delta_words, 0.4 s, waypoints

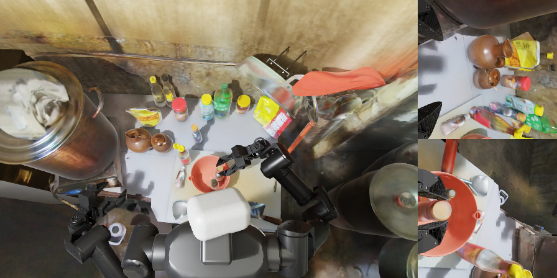R 33 1180 268, -72 66 -22, -28 2 96, 33. L -435 1153 190, 32 59 74, 93 -6 -36, 92. Camera 1380, -1 94 34, 100 1 0

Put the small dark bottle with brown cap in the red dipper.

R left 1 near 1 tipaway 0 open 16
